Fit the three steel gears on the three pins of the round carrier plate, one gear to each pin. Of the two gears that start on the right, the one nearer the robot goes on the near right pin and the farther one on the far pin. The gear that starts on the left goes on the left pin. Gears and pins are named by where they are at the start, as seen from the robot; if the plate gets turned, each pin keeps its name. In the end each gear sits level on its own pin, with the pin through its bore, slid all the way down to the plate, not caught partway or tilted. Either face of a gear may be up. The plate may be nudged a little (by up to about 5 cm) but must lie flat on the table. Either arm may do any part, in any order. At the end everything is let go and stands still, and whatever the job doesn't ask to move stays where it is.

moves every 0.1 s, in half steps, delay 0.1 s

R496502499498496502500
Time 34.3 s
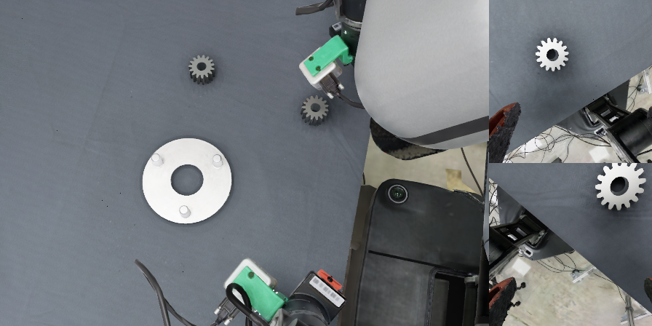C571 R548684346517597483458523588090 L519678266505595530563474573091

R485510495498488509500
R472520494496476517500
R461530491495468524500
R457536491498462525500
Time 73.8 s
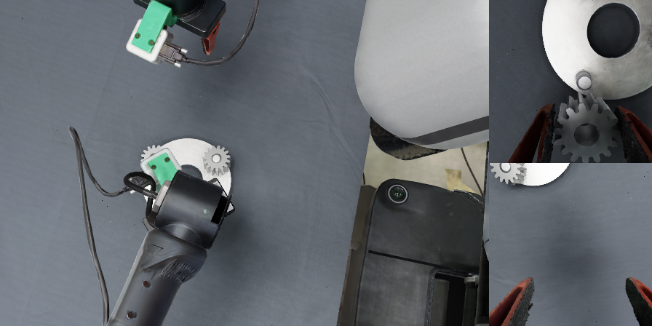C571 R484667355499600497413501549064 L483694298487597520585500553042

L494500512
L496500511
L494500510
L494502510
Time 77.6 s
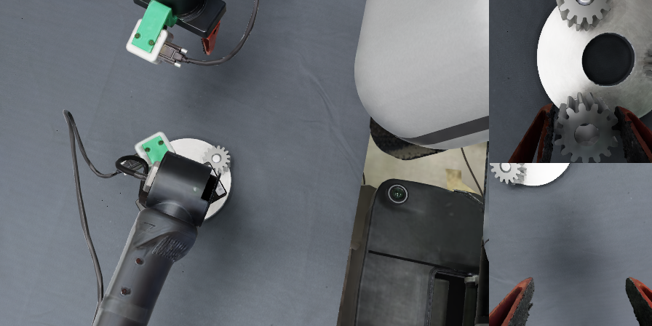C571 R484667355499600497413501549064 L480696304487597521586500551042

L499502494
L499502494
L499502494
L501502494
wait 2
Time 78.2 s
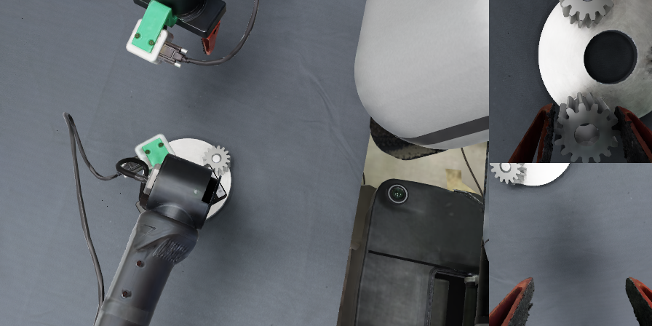C571 R484667355499600497413501549064 L480696304487597521586500552042

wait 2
L498500502
L495500507
L495500507
L495504505
L497506505
L499508504
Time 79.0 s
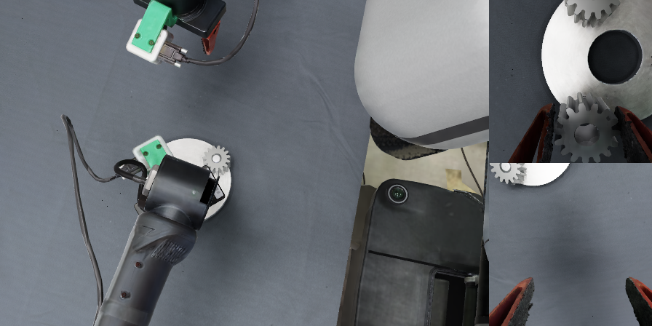C571 R484667355499600497413501549064 L479696303487597520585501552042

L501510506
L499512504
L499514504
L499518504
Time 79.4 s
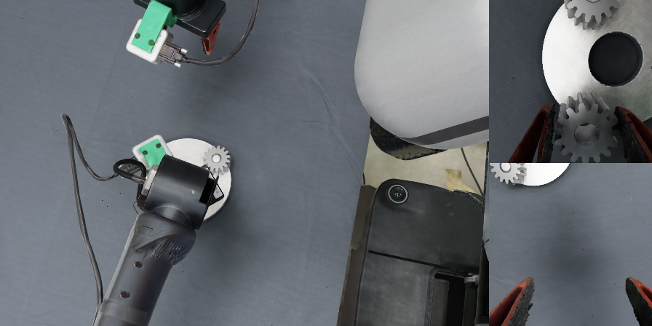C571 R484667355499600497413501549064 L479696304486597521586501551042

L498522502
L500500500500500500490
hold
hold
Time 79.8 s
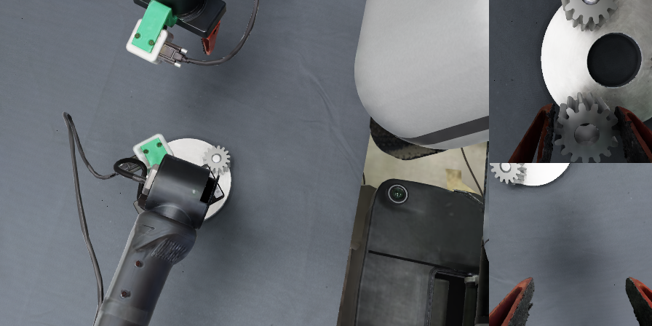C571 R484667355499600497413501549064 L479696304486597521586501551042

hold
L500494502
L500486502
L502490498
L503496497
L501500496
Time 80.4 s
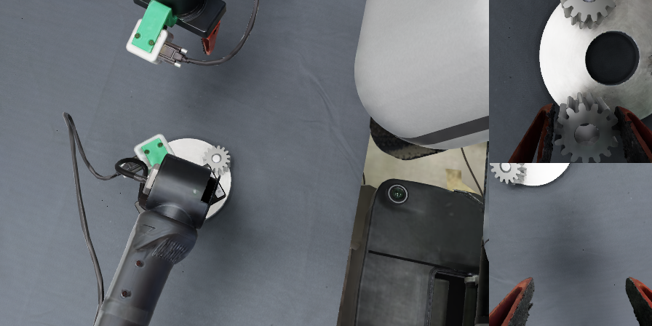C571 R484667355499600497413501549064 L480696304487597521586501551042

hold
hold
hold
hold
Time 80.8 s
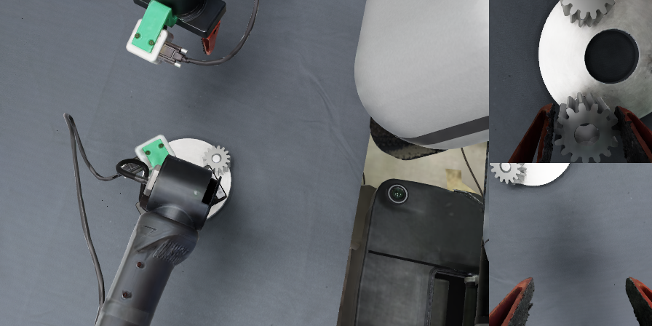C571 R484667355499600497413501549064 L480696304487597521586501551042

L498498502
L497498507
L497502505
L497506503
L497508503
L498510502
L500512502
L498512502
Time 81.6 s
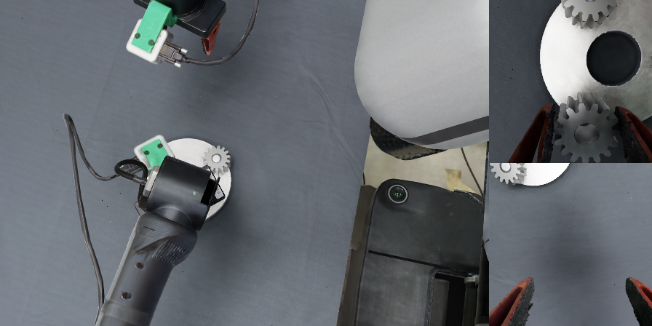C571 R484667355499600497413501549064 L480697304487597521586501551042

L496514501
L498512502
L498510502
L498512502
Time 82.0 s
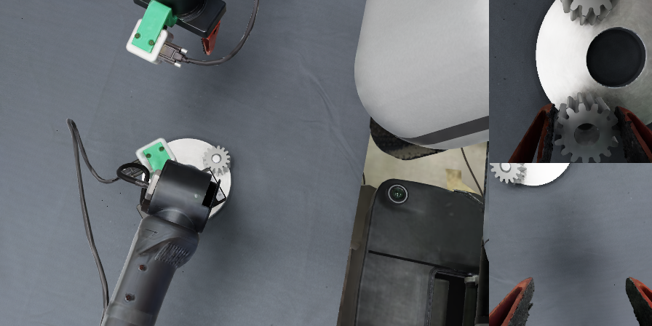C571 R484667355499600497413501549064 L480699304487597521586501551042

L500512502
L500512502
L500510502
L500512502
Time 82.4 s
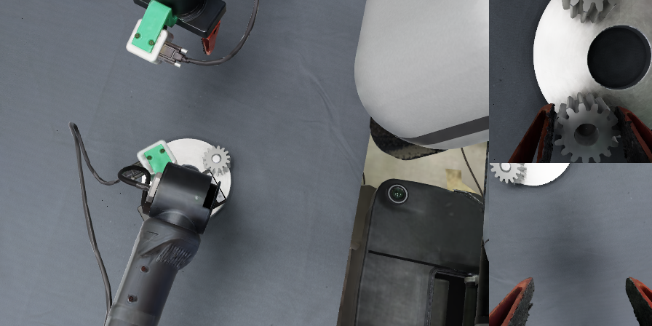C571 R484667355499600497413501549064 L480701304487597521586501551042

L500512502
L498508502
L498504502
hold
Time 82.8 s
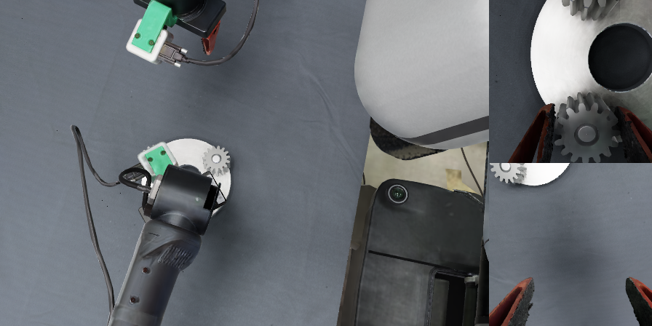C571 R484667355499600497413501549064 L480703304487597521586501551042

hold
hold
L498502502500500500522
L500500500500500500522
L500500500500500500516
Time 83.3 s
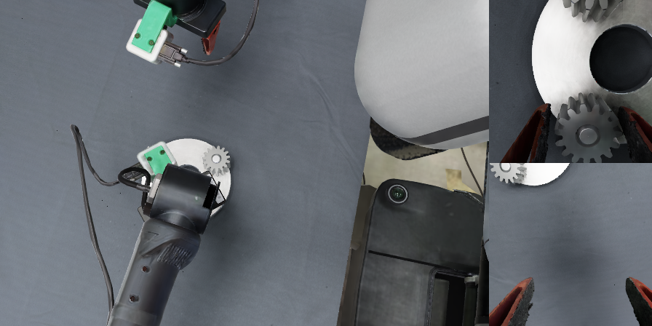C571 R484667355499600497413501549064 L479703304486597521586501551055

hold
hold
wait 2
L502478500
L500458500
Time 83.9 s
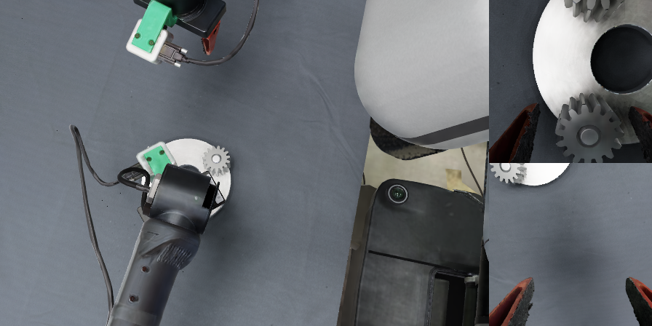C571 R484667355499600497413501549064 L479703304487597521586501551064

L497440470
L492432438
L488434412
L483434407
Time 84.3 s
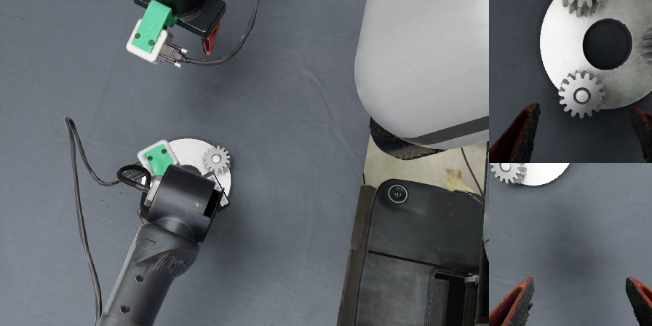C571 R484667355499600497413501549064 L481692299488597522587500550064

L485434409
L486434411
L487458443
L490484474
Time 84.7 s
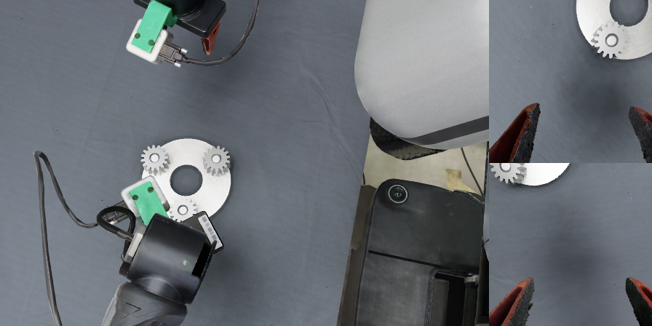C571 R484667355499600497413501549064 L479679282486597521586501551064

L499498494
hold
hold
hold
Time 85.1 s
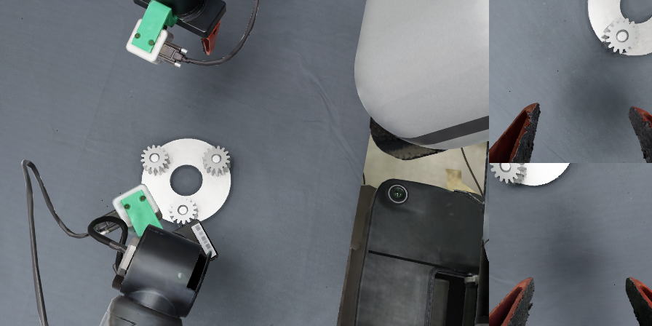C571 R484667355499600497413501549064 L478678281486597521586502551064

hold
hold
hold
hold
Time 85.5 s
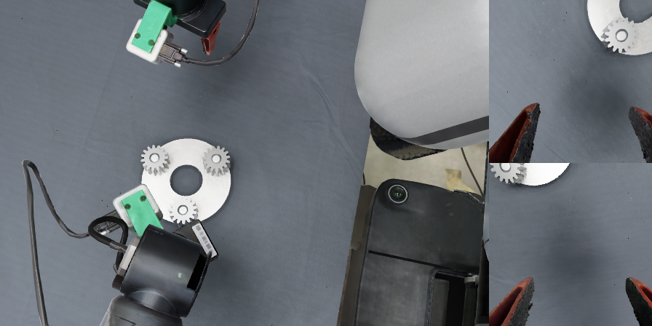C571 R484667355499600497413501549064 L478678281486597521586502551064

hold
hold
hold
hold
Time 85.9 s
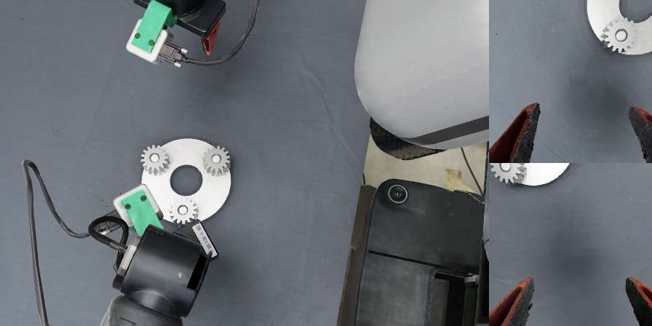C571 R484667355499600497413501549064 L478678281486597521586501551064

hold
hold
hold
hold
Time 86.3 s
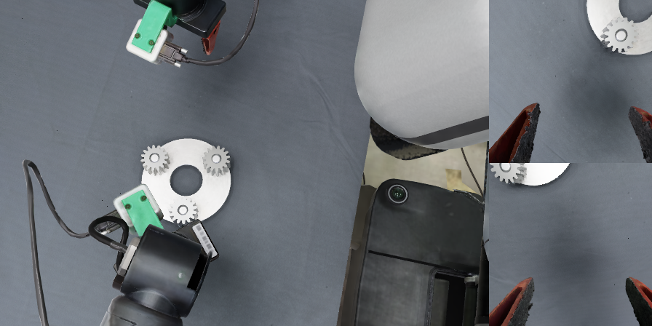C571 R484667355499600497413501549064 L479678281486597521586501551064

done
